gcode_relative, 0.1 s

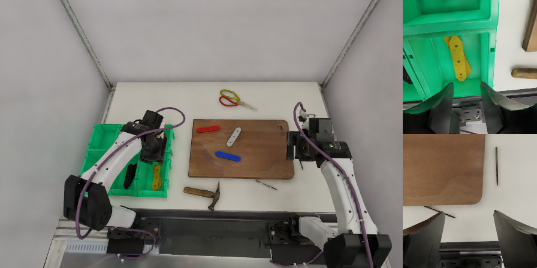R 250 -307 175, 55 -1 -83, -1 -100 0, 70. L 238 229 120, 23 -3 -97, -7 -100 2, 38. Camera -153 13 975, 52 4 -85, 3 -100 -3

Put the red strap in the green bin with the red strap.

T1 G91 G1 X0.0 Y0.0 Z0.0 A0.0 B0.0 C0.0 S70.4
T2 G91 G1 X10.7 Y-9.6 Z-0.5 A-0.4 B-0.6 C-3.5 S43.0
